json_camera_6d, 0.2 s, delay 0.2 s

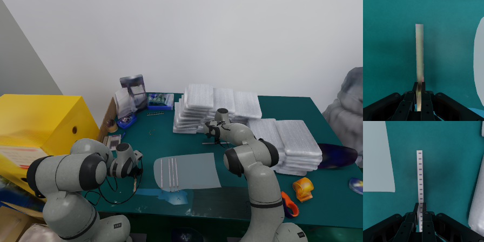R 273 169 1356, 1 67 74, -2 -74 67, 10. L -316 381 1168, 1 69 73, 99 -8 6, 10. Camera 1153, -1 -69 -72
{"right": {"position": [0.273, 0.169, 1.356], "rotation": [-1.000, 0.023, -0.010, -0.024, -0.739, 0.673], "gripper": 0.010}, "left": {"position": [-0.316, 0.381, 1.168], "rotation": [-0.100, -0.721, 0.686, 0.995, -0.081, 0.060], "gripper": 0.010}}

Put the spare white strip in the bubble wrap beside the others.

{"right": {"position": [0.273, 0.170, 1.356], "rotation": [-1.000, 0.023, -0.010, -0.024, -0.739, 0.673], "gripper": 0.000}, "left": {"position": [-0.321, 0.396, 1.183], "rotation": [-0.099, -0.723, 0.684, 0.995, -0.080, 0.059], "gripper": 0.000}}
